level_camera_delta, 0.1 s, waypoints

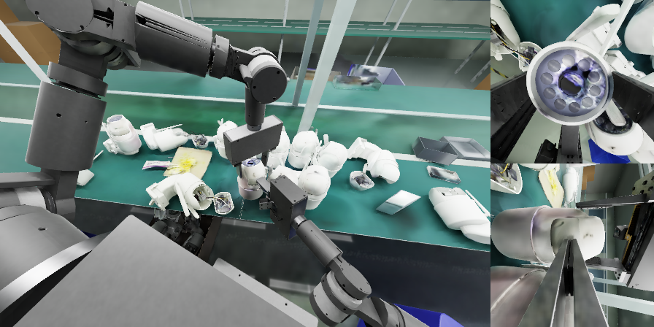R 52 422 305, -47 19 86, -9 -98 17, 0. L 24 411 355, 0 100 1, 86 0 51, 86. Base. Head 27 48. Camera 586, 0 74 67, 100 0 0

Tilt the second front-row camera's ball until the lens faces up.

R501507499498500499500 L505499495499501499459 B500500500 E498500
